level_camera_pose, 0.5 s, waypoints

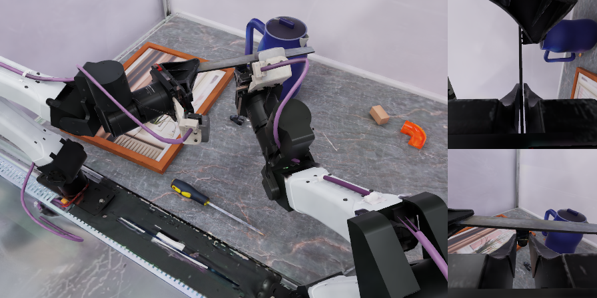R 37 429 530, -29 -27 92, 96 -6 29, 19. L -53 414 525, 82 -1 57, 1 100 1, 5. Camera 716, 0 78 62, 100 0 0
R509607383471473592596494529019 L487603381582499557501600501005

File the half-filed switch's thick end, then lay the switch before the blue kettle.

R504607380465471589592508539000 L487604381582500557500600501000
